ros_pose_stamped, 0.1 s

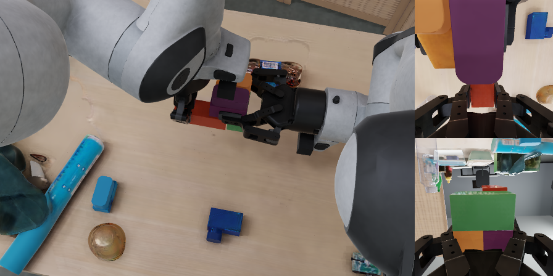R 478 -3 209, 0 100 0, -100 0 1, 59. L 464 71 185, 0 5 -100, -100 2 0, 30. Camera 76 -33 897, 42 7 -90, 17 -99 0
right_pose: {position: {x: 0.4783, y: -0.0026, z: 0.2094}, orientation: {x: -0.497, y: 0.501, z: 0.503, w: 0.499}}
right_gripper: {position: 0.0586}
left_pose: {position: {x: 0.4642, y: 0.0706, z: 0.1854}, orientation: {x: -0.698, y: 0.715, z: 0.017, w: 0.019}}
left_gripper: {position: 0.0296}

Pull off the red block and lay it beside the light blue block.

right_pose: {position: {x: 0.4793, y: -0.0047, z: 0.2092}, orientation: {x: -0.497, y: 0.502, z: 0.501, w: 0.499}}
right_gripper: {position: 0.0195}
left_pose: {position: {x: 0.4630, y: 0.0791, z: 0.1604}, orientation: {x: -0.697, y: 0.716, z: 0.025, w: 0.020}}
left_gripper: {position: 0.0003}
